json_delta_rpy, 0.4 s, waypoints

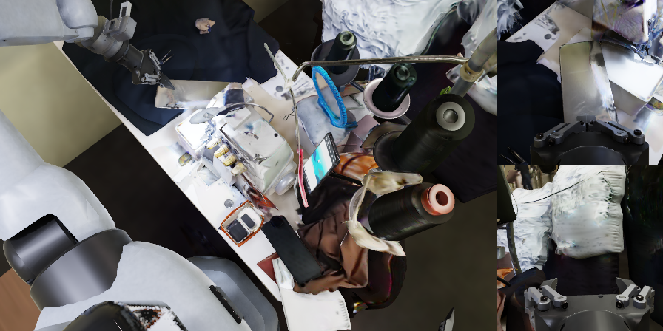R 413 -319 241, 91 29 -29, 30 -96 -3, 90. L 333 501 110, 35 -40 -85, -76 -65 -1, 0. Camera 138 -16 973, 22 25 -94, 75 -67 0

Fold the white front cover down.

{"left": {"position": {"x": -27.3, "y": -43.4, "z": 20.0}, "rotation": {"roll": -4.5, "pitch": -3.6, "yaw": 0.6}}}
